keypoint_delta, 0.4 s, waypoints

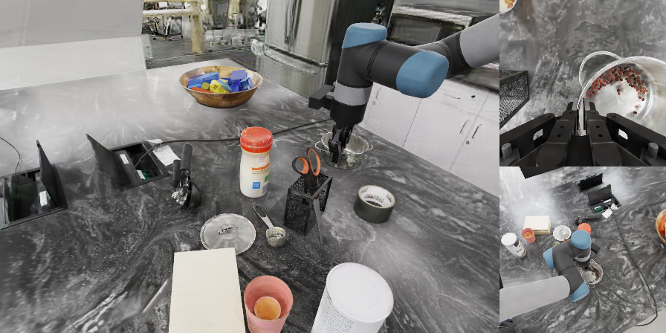R 236 400 624, 3 100 3, 55 -4 83, 5. Camera 504, 2 58 82, 100 -4 0

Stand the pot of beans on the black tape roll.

R524489433503499504498499496
